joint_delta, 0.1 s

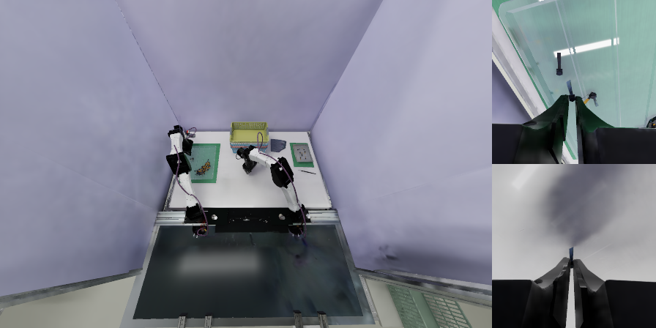R joints 41 130 108 -68 9 82, 317 -6 39, 12 -12 -99, -64 -77 2, 6. L joints 18 149 141 -72 7 29, 485 464 45, 22 -5 -97, -20 -98 1, 7. Camera -169 17 954, 52 -1 -85, -1 -100 1

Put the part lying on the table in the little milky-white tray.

R466433433511500434496 L470387323568492475495
